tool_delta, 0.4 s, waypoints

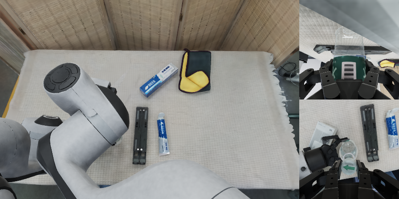R -164 608 162, -1 100 -1, 97 0 -22, 28. L -171 787 163, 85 53 2, -3 0 100, 57. Camera 864, -1 92 39, 100 1 0

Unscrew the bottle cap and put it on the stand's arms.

R500499500500501500472 L500501500500500499461
